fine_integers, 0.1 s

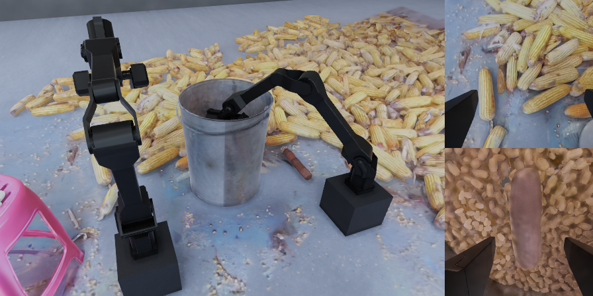R 290 -41 73, -8 -5 -100, 92 38 -9, 55. L 357 323 406, 76 -1 -65, -1 -100 1, 86. Camera -523 302 761, 78 -27 -57, -34 -94 -1
28975,-4120,7347,-17231,-25789,1234,5523,35707,32343,40572,28393,-22,13073,8600

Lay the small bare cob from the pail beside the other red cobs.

28813,-4020,7062,-17199,-25895,1247,5023,35704,32343,40557,28391,-21,13076,8600
